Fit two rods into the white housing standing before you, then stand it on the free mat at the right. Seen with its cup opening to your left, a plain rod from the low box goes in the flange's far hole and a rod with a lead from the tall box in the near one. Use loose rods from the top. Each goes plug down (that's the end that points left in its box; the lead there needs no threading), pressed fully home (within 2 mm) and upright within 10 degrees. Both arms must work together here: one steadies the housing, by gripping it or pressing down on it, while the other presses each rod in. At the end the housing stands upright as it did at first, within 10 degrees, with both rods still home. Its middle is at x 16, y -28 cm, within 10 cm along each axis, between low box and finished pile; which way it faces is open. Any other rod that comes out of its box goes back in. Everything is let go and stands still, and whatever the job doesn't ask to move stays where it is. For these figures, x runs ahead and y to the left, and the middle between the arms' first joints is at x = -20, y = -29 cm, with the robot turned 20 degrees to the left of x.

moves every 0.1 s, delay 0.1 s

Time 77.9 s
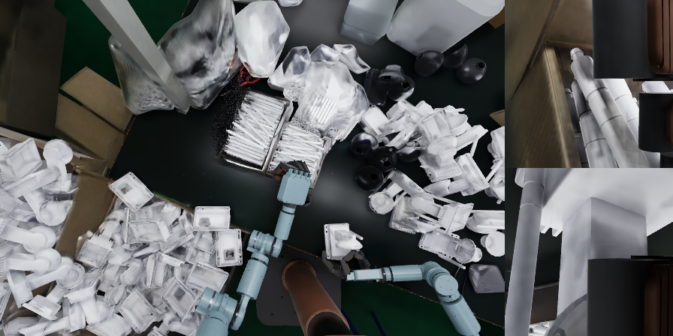C586 R585762191493551586598518497094e669721124 L533754265455584531500465594006e485713156

R497500500500500500487 L500480501
R498500500500500500483 L500480500
R499500500500500500488 L500482500
L500490500
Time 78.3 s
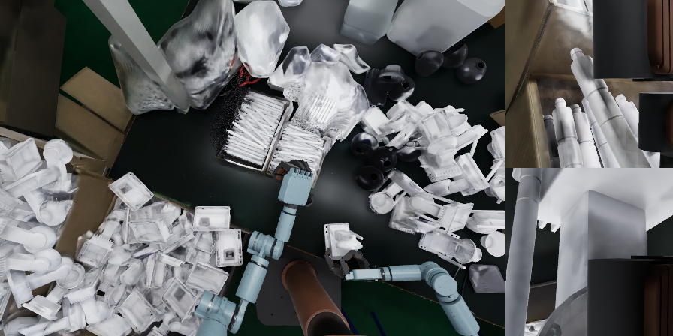C586 R584762191493550586598519497070e668722124 L533746265454583531500465594005e484715153

L500498500
hold
hold
hold
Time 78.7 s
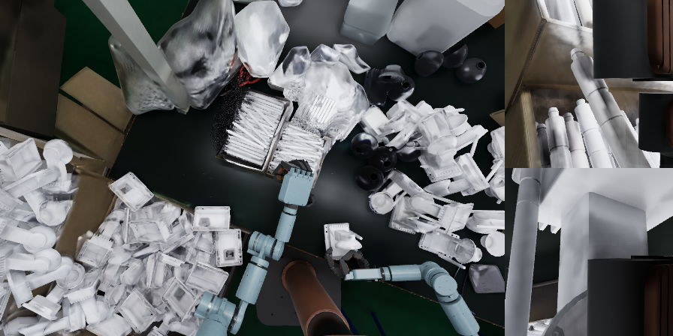C586 R584762191493550586598519497068e668722124 L533745265455584531500465594005e484715152

hold
L500491496498499498500
L500483492496499497500
L500470484493499493500
L499460477491499490500
L495460467488501485500
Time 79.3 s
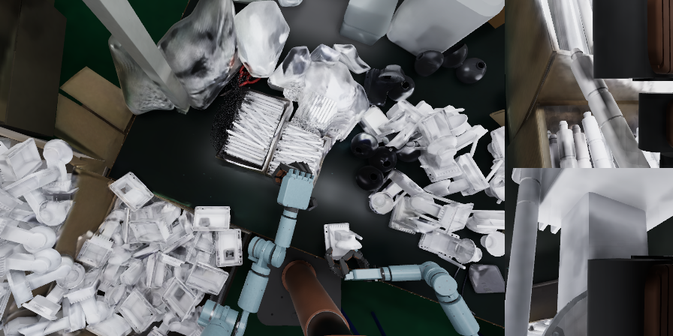C586 R584762191493550586598519497068e668722124 L533738262457587525498472596005e486717146

L492463459486504482500
L490481456485509482500
L489497455485512482500
L492509458485514484500e483509491
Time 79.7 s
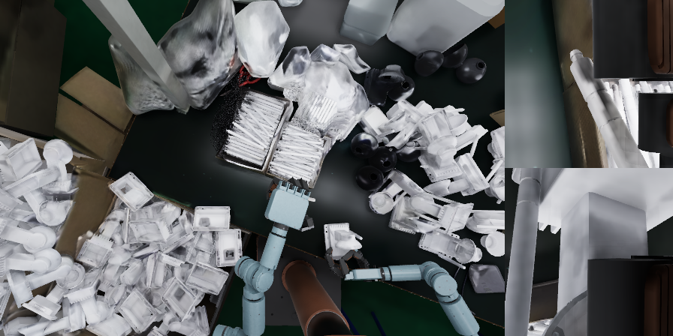C586 R584762191493550586598519497068e668722124 L530723243486599505503495600005e495717131

L498513462485516485500e479509498
L509510466484515485500
L518506469484514485500
L531500472484508482500
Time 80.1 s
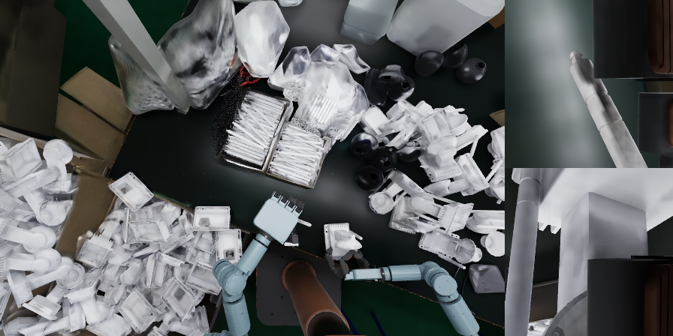C586 R584762191493550586598519497068e668722124 L530728228505599484524515596005e488720130

L539496474484503480500
L540499477487498476500
L536505480490494475500
L531514479492492475500
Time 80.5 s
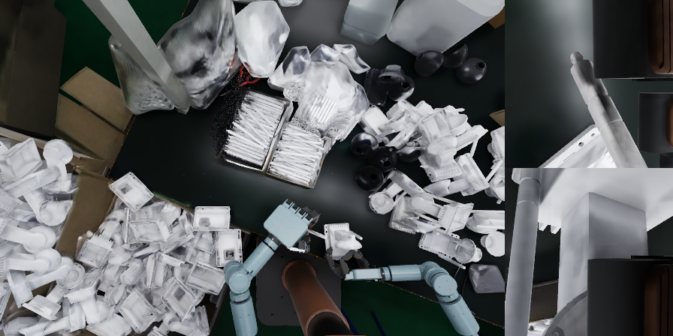C586 R584762191493550586598519497068e668722124 L547727216537585462537524590005e494717125

L526519480494491474500
L524525482494492475500
L524528486495492476500
L523525495497494483500
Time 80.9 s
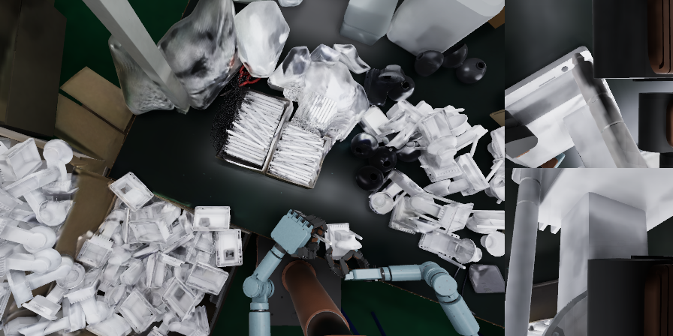C586 R584762191493550586598519497068e668722124 L557735209565566463534519592005e500713113

L522522502498497491500
L518516505500499496500e499503516
L514512506e494505513
L507507503
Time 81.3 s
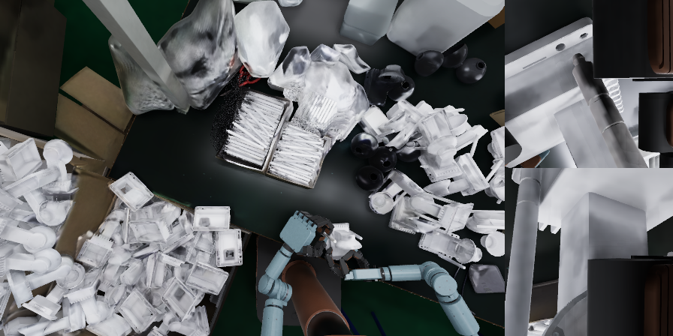C586 R584762191493550586598519497068e668722124 L566745209578553466531515594005e506710118

L502501501
hold
hold
L504503498
L507507495499500499500
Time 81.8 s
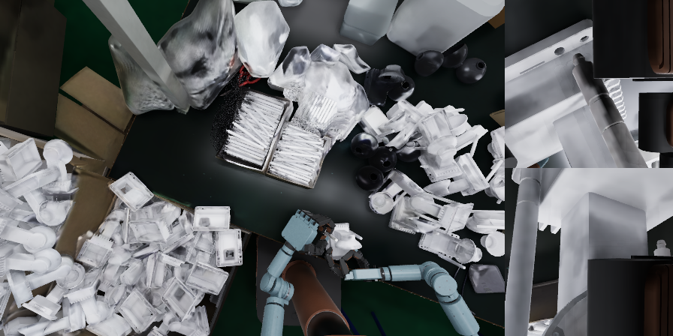C586 R584762191493550586598519497068e668722124 L568747209577553465531516594005e506711120

L507508496
L507508498
L505506500e494504504
L503503501e492505502
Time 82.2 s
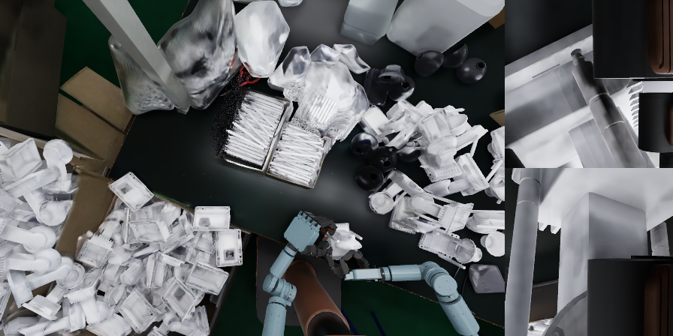C586 R584762191493550586598519497068e668722124 L570750207577553465532516594005e507710122

hold
hold
hold
hold
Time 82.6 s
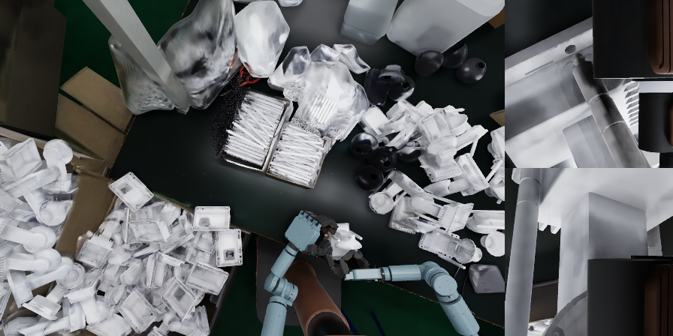C586 R584762191493550586598519497068e668722124 L571750208578552465531516594005e505711122

L500502499499499500500
L501504499
L502504500
L502504501
L502503501
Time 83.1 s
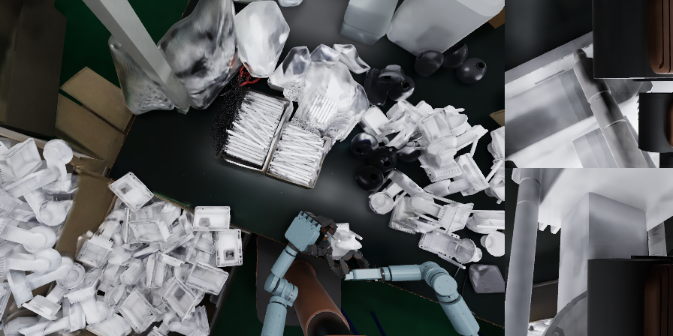C586 R584762191493550586598519497068e668722124 L571752207578552465531517594005e505711123

L502503500e495503501
L502504500e494503501
L502504500
L501504500
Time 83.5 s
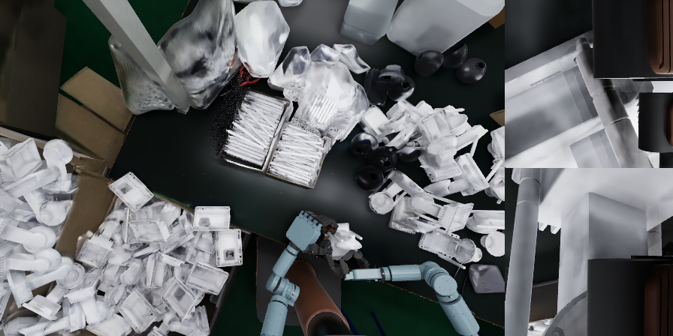C586 R584762191493550586598519497068e668722124 L573753208578552465530517594005e504712125

L500505500
L500507500
L500507500
L500508500
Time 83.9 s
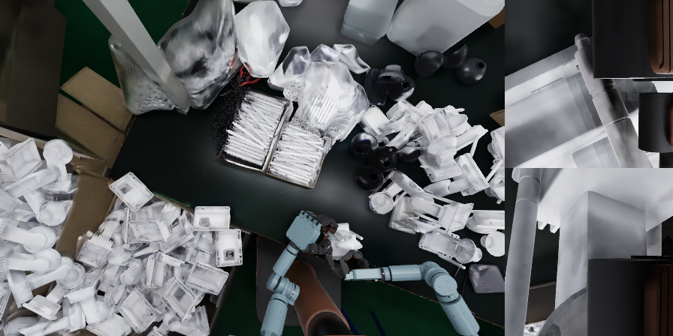C586 R584762191493551586598518497069e668722124 L573754208579551466531516594005e504712127

L500509500
L500505501e495503502
L500502500e495502498
L500496499
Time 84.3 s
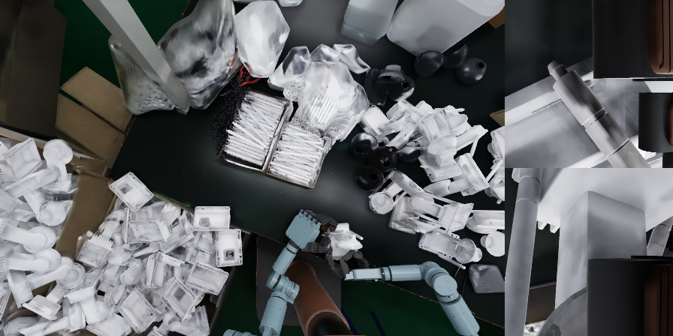C586 R584762191493551586598518497069e668722124 L573757208579551466530516594004e503713129

L500490500
L500493500
hold
hold
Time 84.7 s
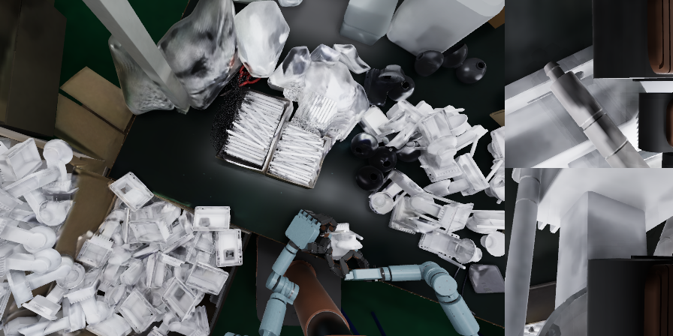C586 R584762191493551586598518497069e668722124 L572755209578552466530516594004e502713126

hold
L494494496
L488488493499499501500
L480477490498498503500
L474466488498497503500
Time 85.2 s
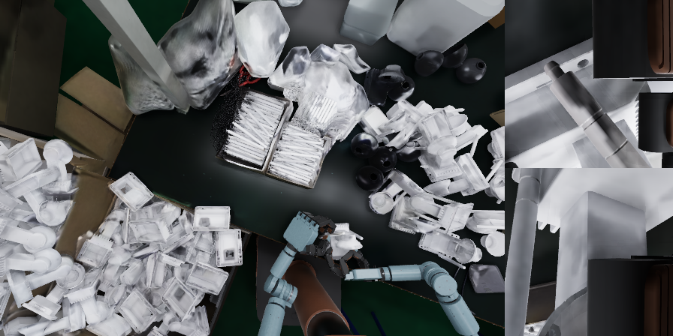C586 R584762191493551586598518497068e668722124 L569750207578552466529518594004e501713119

L469459493496493507500
L467456499493490510500
L463458509491490512500
L466467514491492512500
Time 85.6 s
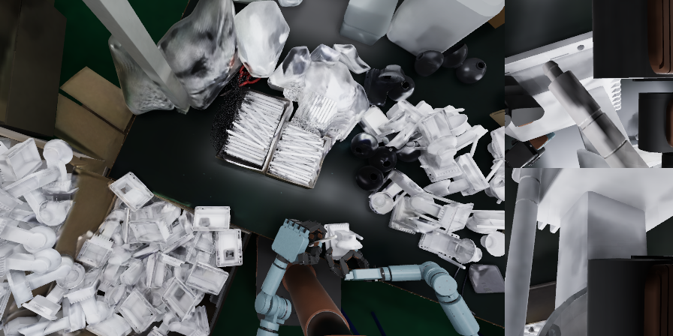C586 R584762191493551586598518497068e668722124 L557735205577556469519527594004e497710102

L476478510497495509500
L472491518501495514500
L465497530502492520500e482510535
L476502530509492521500e515500510
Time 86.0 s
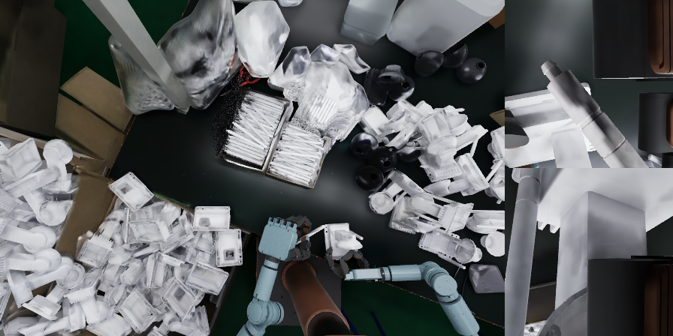C586 R584762191493551586598518497068e668722124 L544728211569567471502538593004e473720110

L490508524514493520500
L495515515512494518500
L499512507508497512500
L501513508511497516500e476508521
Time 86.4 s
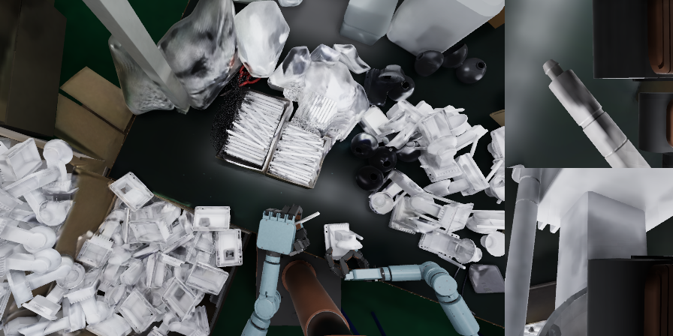C586 R584762191493551586598518497068e668722124 L538730222548588492482518597004e480719112

L504513510516496521500
L506514510517497524500
L507517507514498524500
L507519505513499524500
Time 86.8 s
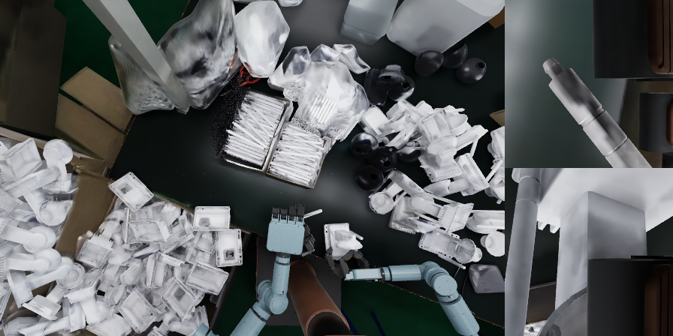C586 R584762191493551586598518497068e668722124 L539737226518597514476490597004e474721121

L505523503509503525500
L503527501505506526500
L500531499500509525500
L497534498497511524500
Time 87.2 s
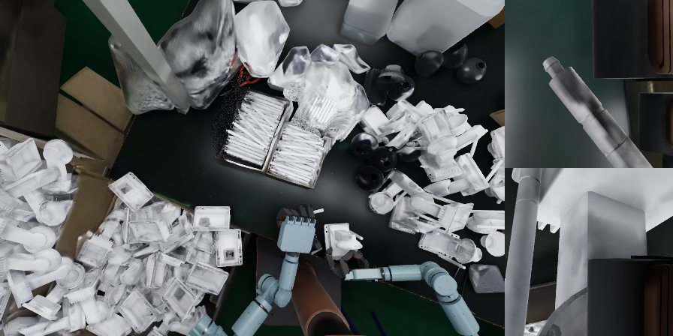C586 R584762191493551586598518497068e668722124 L541746227487596526486472595004e475721127

L495534498496509517500
L496534498496507512500
L497530499498504506500
L499527500
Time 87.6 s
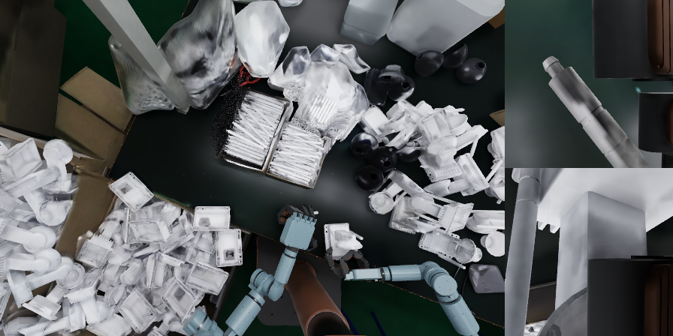C586 R584762191493551586598518497068e668722124 L540762225465590525507476597004e471721131

L499520501
L499513501
L500508500
L500506500
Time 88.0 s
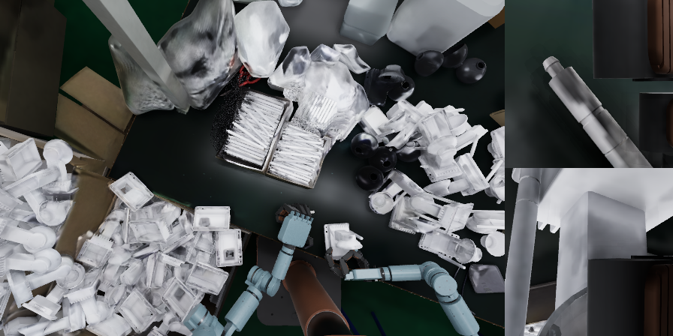C586 R584762191493551586598518497068e668722124 L539770225463589525508476597004e471721135

L501503500500500501510
L500501500500500501510
L500500500500500500505
hold
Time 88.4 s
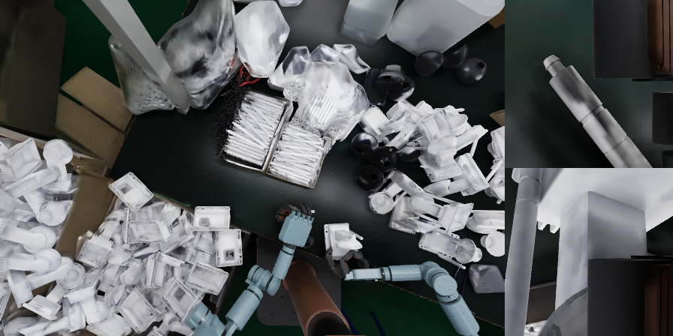C586 R584762191493551586598518497068e668722124 L539770226462589527509475596008e471721136

L500499500
L499499499
hold
hold
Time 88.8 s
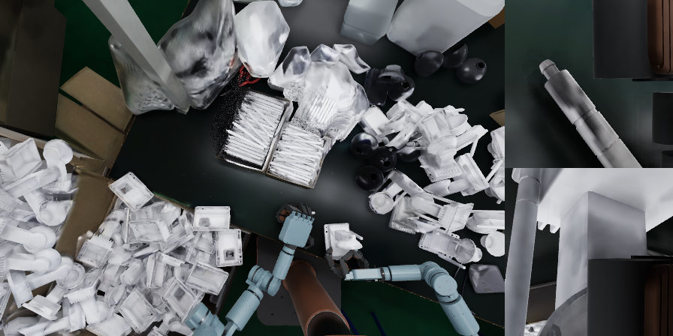C586 R584762191493551586598518497068e668722124 L539770226463589526509475596012e471721136

hold
hold
L500498500500500500507
L500496499500500500507
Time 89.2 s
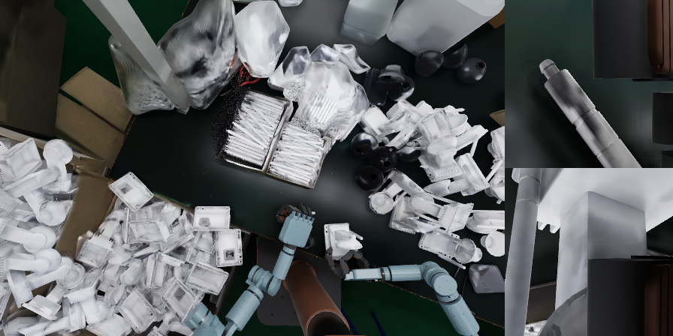C586 R584762191493551586598518497068e668722124 L540770226463589526509475597013e471721135

L499496499500500500511
L499496499500500500509
L499493499500500500506
L500490498
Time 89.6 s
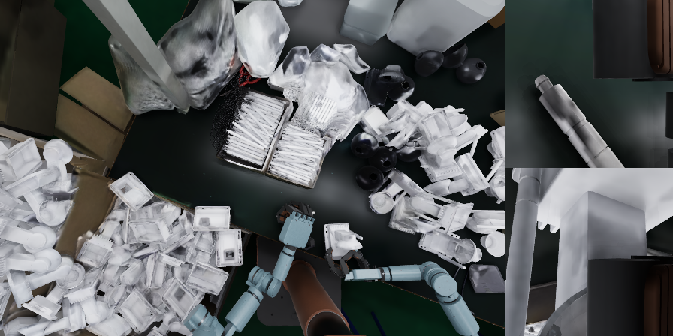C586 R584762191493551586598518497068e668722124 L539768225463589526509475596024e471721134

L502488498502492502500
L504488498503484504500
L508495497503480503500
L507501498504478504500
